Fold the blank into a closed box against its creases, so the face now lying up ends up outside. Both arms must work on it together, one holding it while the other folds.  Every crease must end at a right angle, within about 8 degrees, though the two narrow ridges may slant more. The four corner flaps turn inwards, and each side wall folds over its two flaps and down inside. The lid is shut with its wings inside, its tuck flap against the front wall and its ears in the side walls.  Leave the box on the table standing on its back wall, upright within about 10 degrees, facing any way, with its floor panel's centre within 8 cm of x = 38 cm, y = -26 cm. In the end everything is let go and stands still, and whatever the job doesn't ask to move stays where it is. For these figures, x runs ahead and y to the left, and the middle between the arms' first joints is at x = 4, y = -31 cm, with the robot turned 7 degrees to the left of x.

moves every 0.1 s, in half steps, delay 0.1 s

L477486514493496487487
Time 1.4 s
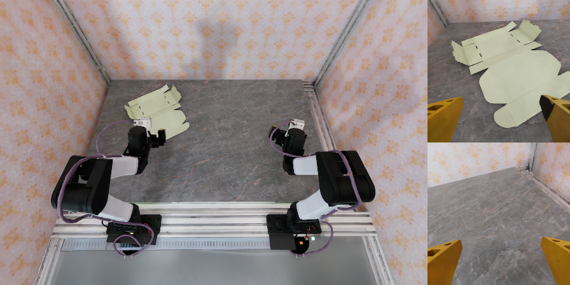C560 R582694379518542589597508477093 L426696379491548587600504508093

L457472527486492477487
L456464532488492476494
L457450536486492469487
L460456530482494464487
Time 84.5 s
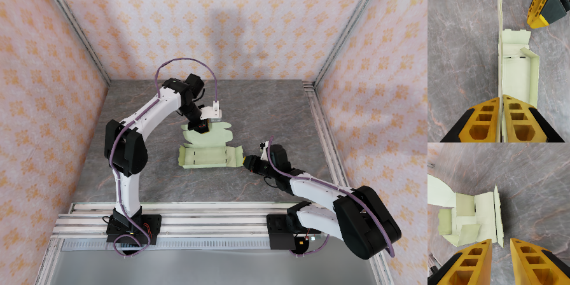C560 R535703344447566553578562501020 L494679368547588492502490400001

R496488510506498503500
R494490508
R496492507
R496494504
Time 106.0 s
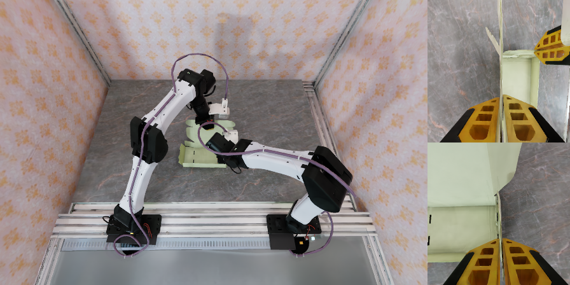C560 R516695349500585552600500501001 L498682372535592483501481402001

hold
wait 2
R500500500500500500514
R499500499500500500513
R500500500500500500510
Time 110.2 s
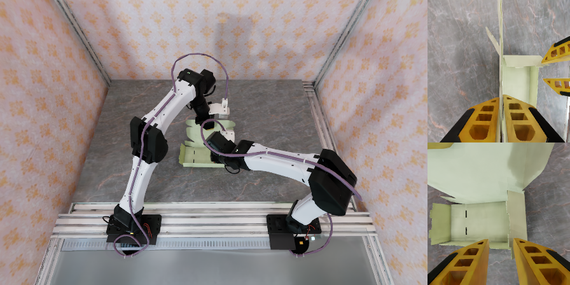C560 R506691347481584550598522501027 L498681372535592483501481402001

R504502502
R503502500
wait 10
R490502487499470490500 L500500500
R479502473498442480500
R468500461496414473500 L500502500
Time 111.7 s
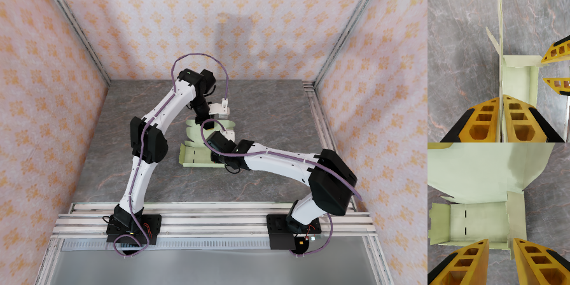C560 R506691347480585549598519507027 L498681372535592483501481402001

R460498452496400470500
R454494455498390472500
R447492462498386472500 L500502500
R452504479498384472500
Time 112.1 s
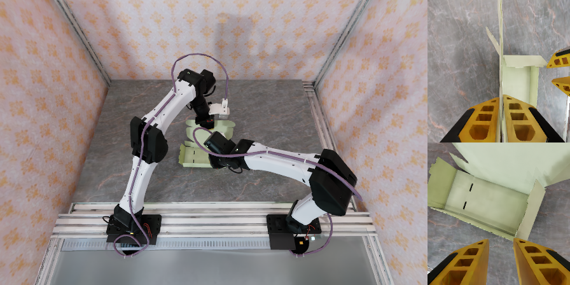C560 R503691342475589538590507544027 L498682372535592483501481402001

R461522491495384469500
R470544495492382466500
R477550500491384464500
R479546501491382467495
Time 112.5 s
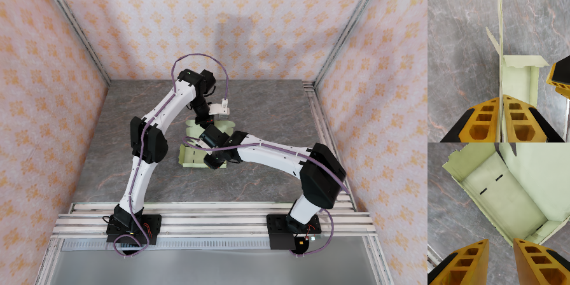C560 R498692342473593523556496583027 L498682372535592482501481402001

R479542498492382469495
R486534494492412477500
R495526489492442486500
R499520484490466493500
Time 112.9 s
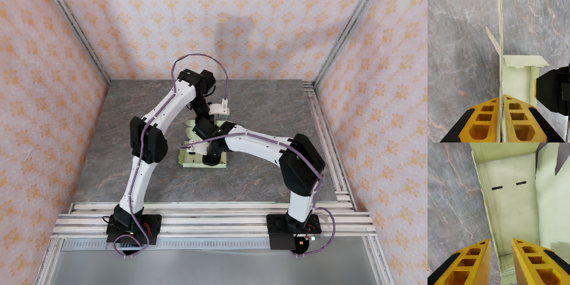C560 R495696344478597511513492599023 L498682372535592482501481402001

R496516490490480496500
R492514494490486498500
R490514496492490500500
R493514496492494500500
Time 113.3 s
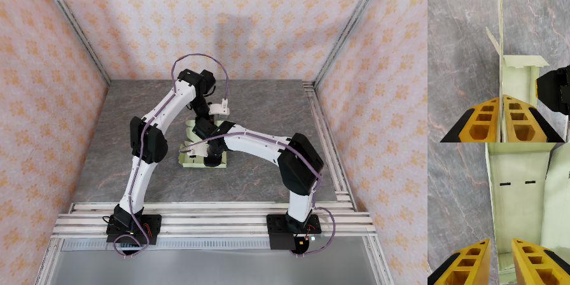C560 R495697343480598508503493600023 L498682372535592482501481402001

R499512496494496500500
R497504497
hold
hold
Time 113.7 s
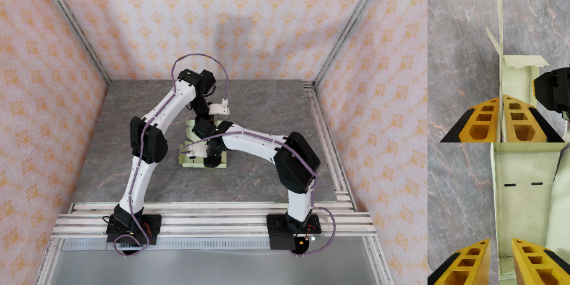C560 R495698342479598504500496600023 L498682372535592482501481402001

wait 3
R501514499
R501524499
R500528497
R503534494
R502536496
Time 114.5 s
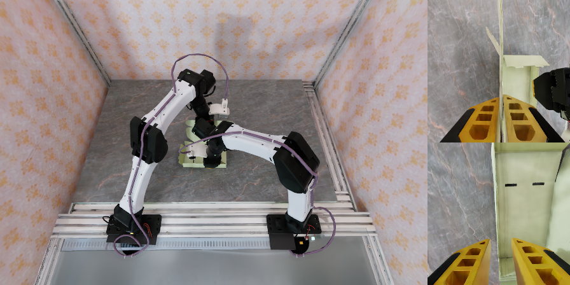C560 R495699342480598503500497600023 L498682372535592482501481402001

R500534497
R497532500
R496528498
R494524500
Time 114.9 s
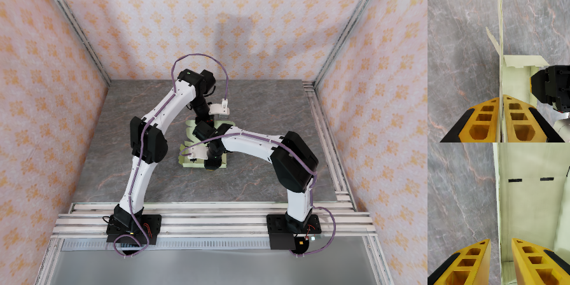C560 R496703342481598503500497600023 L498682372535592482501481402001

R497518500
R497516503504502502477
R498514504504502502477
R500514503504502502493
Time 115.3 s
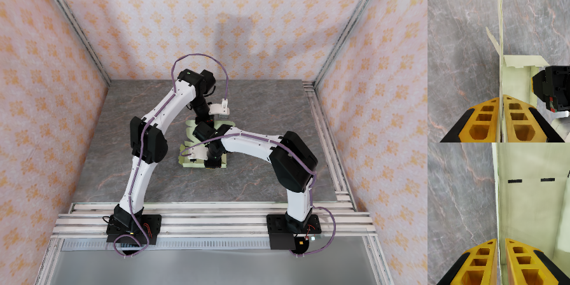C560 R495703342480598503500497600004 L498682372535592483501481402001

R498514504
R500514503
R500514503
R500514503
R500514503
R501514504
R500514506
R501514504
R500514503
R500514503
R500514503
R500508503
R501502504
R501498504
R501496504
R500496503
R500496503
R500496503
R501496504
R501496504
R501496504
R501496504
R500496503
R500496503
R500496503
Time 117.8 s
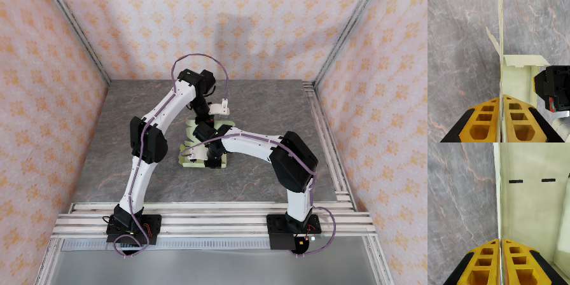C560 R495704342480598503500497600001 L498682372535592483501481402001

R500496503
R500496503
R500496503
R500496503
R500496503
R500496503
R500496503
R500496503
R500496503
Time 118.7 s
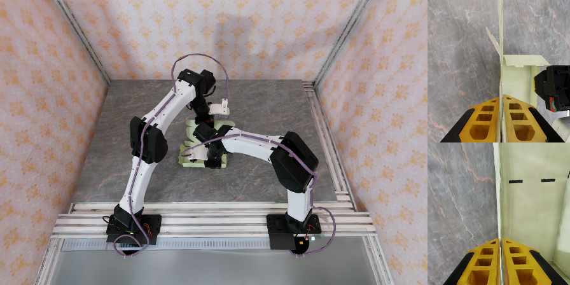C560 R495704342480598504501496600001 L498682372535592483501481402001

hold
hold
hold
hold
R497496500
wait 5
R497502500 L499504499
R497506500 L499506499
R497506500 L499506499
R499506499 L500506497
R497506497 L499506496
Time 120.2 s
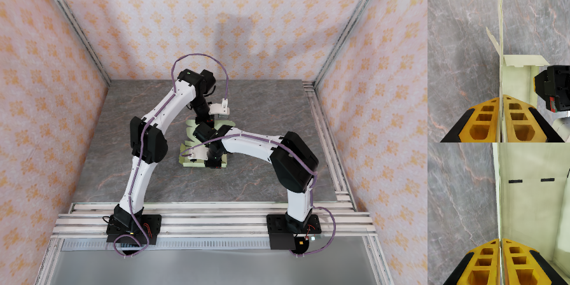C560 R495704342480598505501495600001 L498682372535592483501482402001

R499506496504498502499 L500506494
R497506494507498502499 L500506494
R499506493507498502499 L499506493
R497506494 L499506496
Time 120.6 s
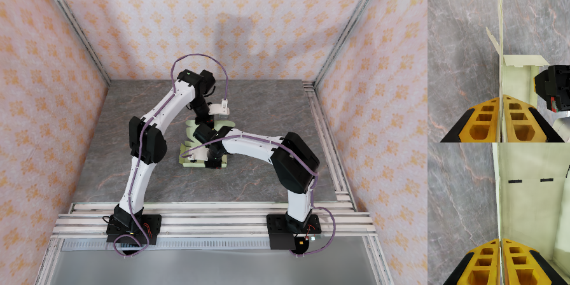C560 R496704342480598507501493600001 L498682372536592483502482402001

R496506496 L497506497
R497506497 L499506499
R497506497 L499506499
R497502497 L499504499
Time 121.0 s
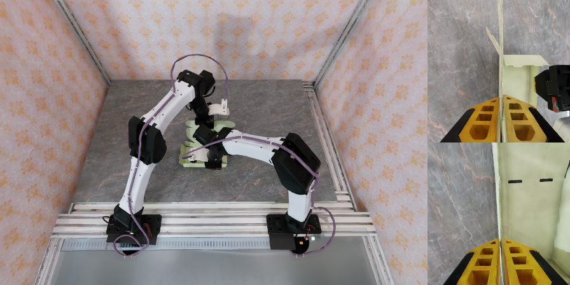C560 R496704342480598508501492600001 L498682372536592483502482402001

R497498497 L499500499
hold
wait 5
R499498499504500502499
R499498499508500500499
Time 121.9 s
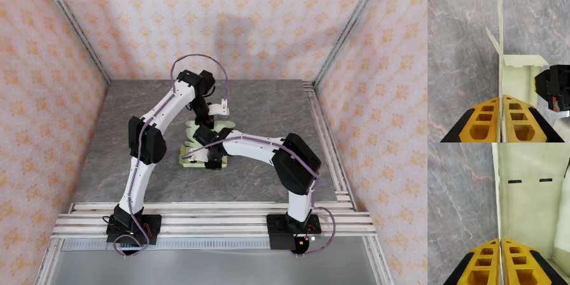C560 R496704341480598508501492600001 L497682372536592483502481402001

R500498500511500500499
R501500504510500499499
R503500509507500499499 L503500506
R504502510507500499499 L503502506
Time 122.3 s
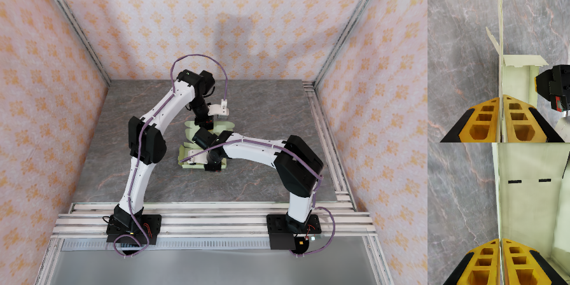C560 R495703340479597511501489599001 L497681371535592482502480402001

R503502509504500499520 L503502506
R503502509504500499520 L503504506
R504502507503500497514 L503504506
R506502503 L503504506
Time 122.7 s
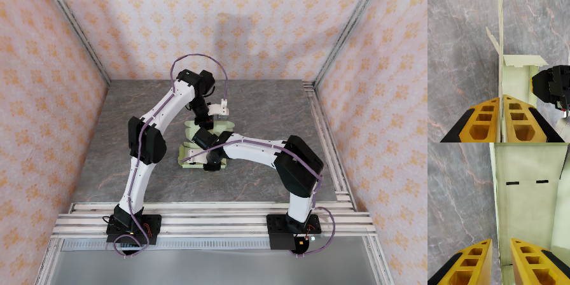C560 R494703341479597513502487599019 L497681371535592482502480402001

R507502502 L503504506
R506502500 L503502506
R504502499 L503502503
R503502497 L501500504
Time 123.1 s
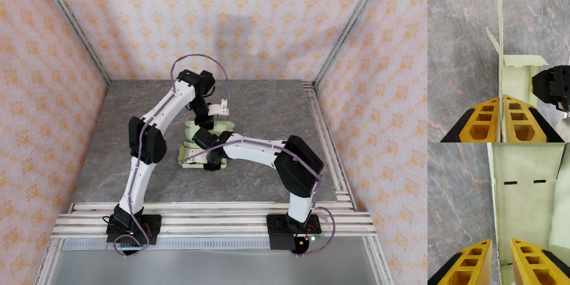C560 R495703341479597514502486599020 L497682371535592482502480402001

R509480495
R513456490
R511456492
R506462494
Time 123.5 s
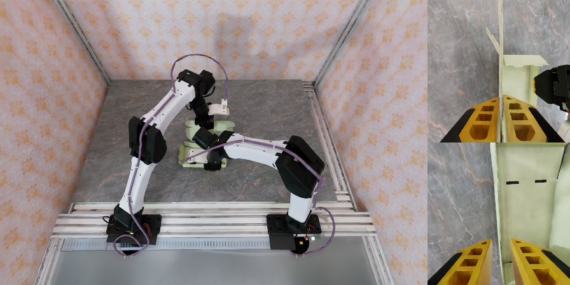C560 R495701341479597514502486599020 L497682371535592483502481402001

R503478497
R504492496
R506494497
R503494497
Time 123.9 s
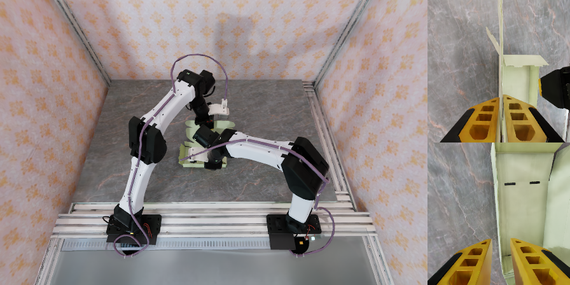C560 R496698340479597515502486599020 L497682372535592483502481402001

R501494499
R500496500
hold
hold
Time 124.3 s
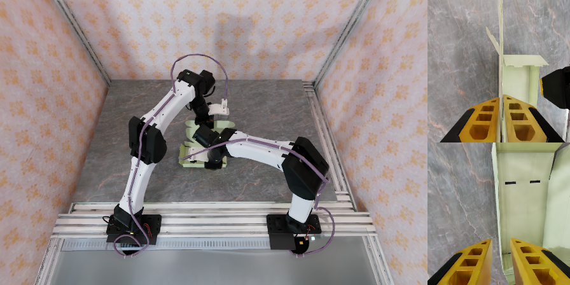C560 R496697340480597514502486599020 L497682372535592483502481402001

hold
hold
hold
R503486500504528510500
R510474499507558519500
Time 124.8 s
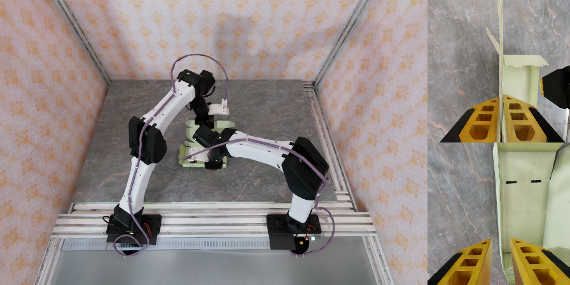C560 R496697340480597514502486599020 L497682372535592483502481402001

R517466498509584524500
R517464498511600529500
R513476507511606531500
R515488516511612531500
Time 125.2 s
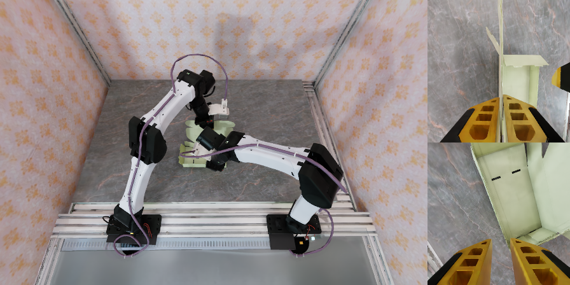C560 R500690338478594527541484590020 L497682372535592483502481402001

R522502523512614533506
R525506526513616534506
R525504529516616534500
R525500532518616536500
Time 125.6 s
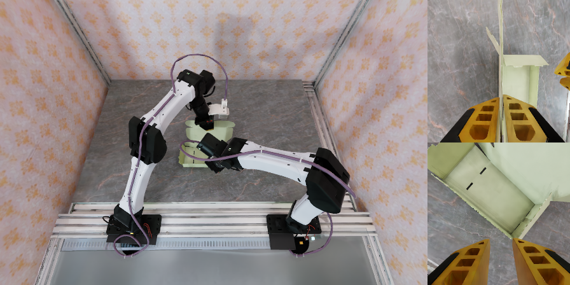C560 R504690340487591540581487557025 L497682372535592483502481402001

R529500533519610534500
R536504532518606533500
R553510538514578523506
R568516542510550513506
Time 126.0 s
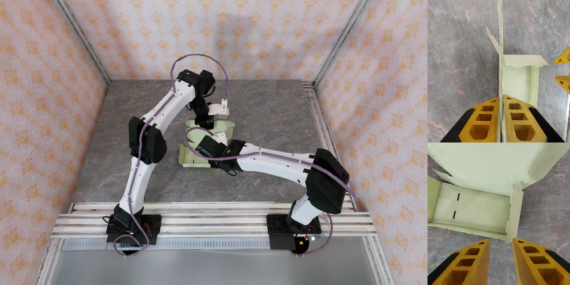C560 R507688343494586550598497518026 L497682372535592483502481402001

R559520532504528504500
R538512525507518504500
R507502513508510506500
R500504506507506504500
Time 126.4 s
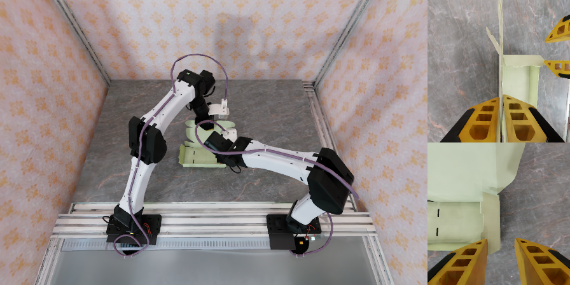C560 R515690347500586551600498503030 L497682372535592483502481402001

R501506504507506504500
R501506504507506504500
R501506504506506503500
R500502503504504502500
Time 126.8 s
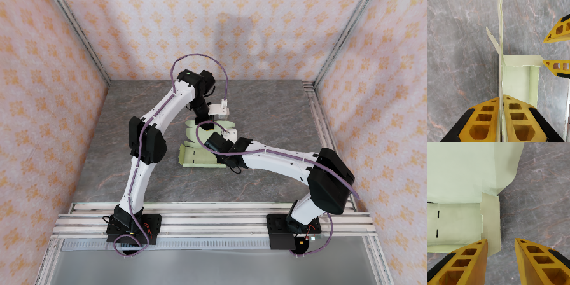C560 R515691347500585552600499501030 L497682372535592483502481402001

hold
hold
hold
hold
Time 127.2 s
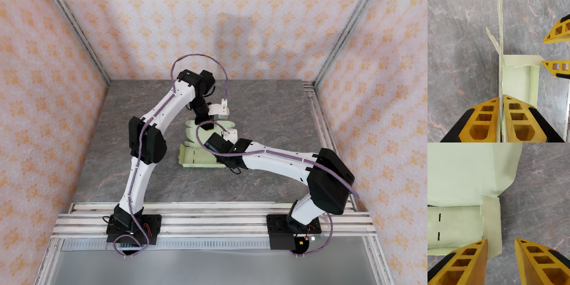C560 R515690348500584554600500500030 L497682372535592483502481402001

R501508501
R501514501
R500518503
R500518503
R500520506
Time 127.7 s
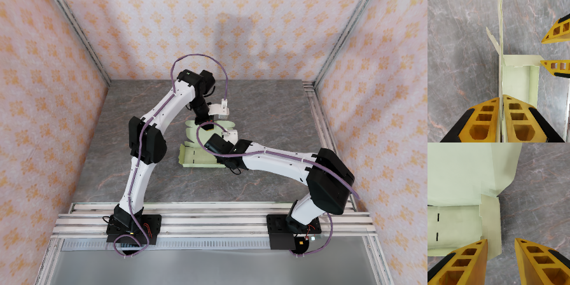C560 R515691348500584554600500500030 L497682372535592483502481402001

R500524506
R501528507
R501528507
R501530507497500497507 L500500497
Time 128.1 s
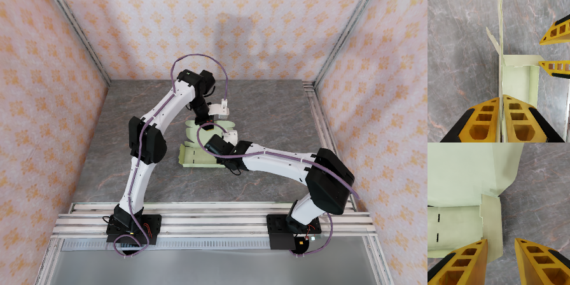C560 R514692348498584555600502500030 L497682372535592483502481402001

R500534508496498496507
R503540509494498494500
R503540509494498494500
R505542509493498493508
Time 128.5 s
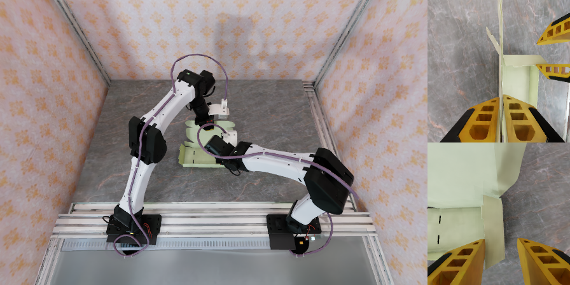C560 R514693349497583556600503500036 L497682372535592483502481402001

R504542507493498493508 L500500497
R503544509493498493505
R503546506493496493500 L499500496
R500500500500500500500 L500500500
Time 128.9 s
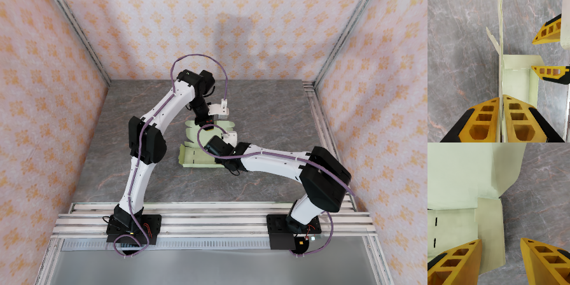C560 R514696350498583556600503499044 L497682372535592483502481402001

R500500500
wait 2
R501504504497500497500
R503510506494500494500
R503516506492498491500
R500522506487498490500
R500524506487498490500
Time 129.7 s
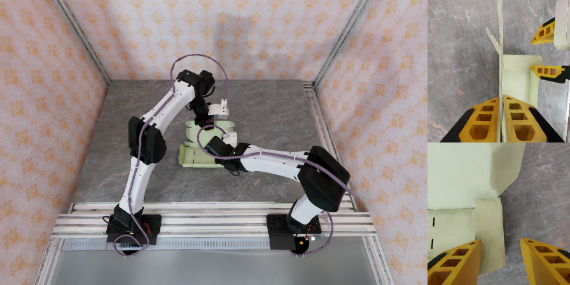C560 R514697350498583556600503499044 L497682372535592483502481402001

R501530504487498490500
R504534499487496490500
R504536499489496491500
R503540497489496491500
